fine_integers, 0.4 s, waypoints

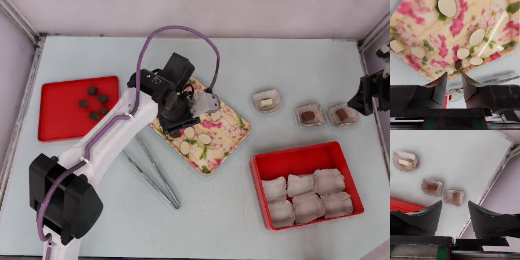R 487 -453 119, 57 28 -77, 44 -90 0, 70. L 418 66 64, 10 -26 -96, -96 -29 -2, 36. Camera 161 0 750, 33 1 -94, 2 -100 0
48697,-45331,11877,-27466,-6398,-9898,6982,41796,6637,6377,23790,-17716,3527,3558

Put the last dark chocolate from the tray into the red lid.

48689,-45330,11876,-27464,-6404,-9874,6964,40475,6480,6723,22932,-18613,3096,3472
